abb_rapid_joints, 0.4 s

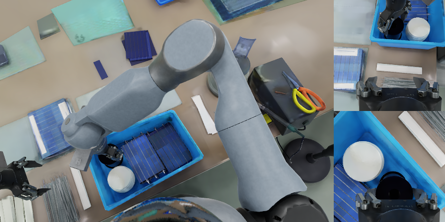R joints -135 -90 88 94 36 -29 -50, 355 97 69, 0 0 -100, 64 77 0, 79. L joints 73 39 -22 -119 -60 11 45, 334 281 187, 4 -31 -95, -99 -12 -1, 80. Camera 91 -20 944, 36 -16 -92, -39 -92 0
T_ROB_R: MoveAbsJ [-135.3,-90.5,87.8,94.3,35.6,-29.3,-50.5], vmax, fine, tool0;
T_ROB_R: g_MoveTo 78.7;
T_ROB_L: MoveAbsJ [73.3,39.5,-21.7,-118.9,-59.9,10.5,44.6], vmax, fine, tool0;
T_ROB_L: g_MoveTo 79.7;

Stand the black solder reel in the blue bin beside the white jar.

T_ROB_R: MoveAbsJ [-136.2,-90.2,88.5,94.4,34.1,-29.6,-51.2], vmax, fine, tool0;
T_ROB_R: g_MoveTo 89.3;
T_ROB_L: g_MoveTo 80.0;
